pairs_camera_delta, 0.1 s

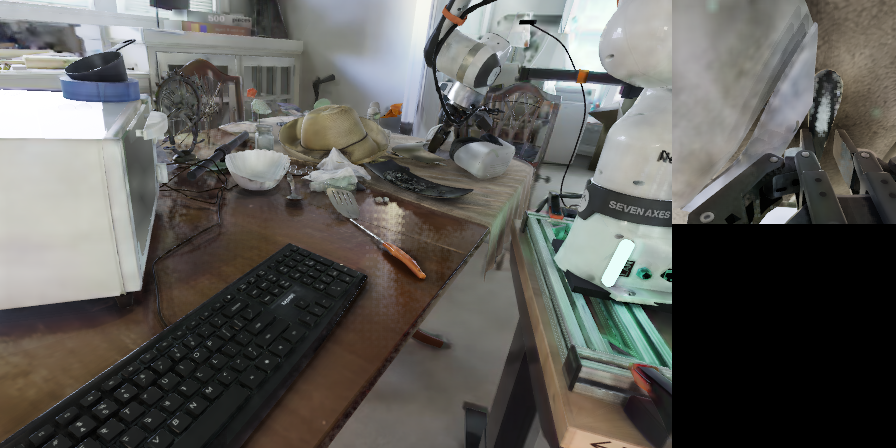R 268 -192 1152, -40 78 48, -38 34 -86, 22. Camera 308, 7 -91 -41

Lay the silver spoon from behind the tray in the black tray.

position x=-1 y=-2 z=+5 rotation rx=+2.0 ry=-0.2 rz=+1.0 grip=-1
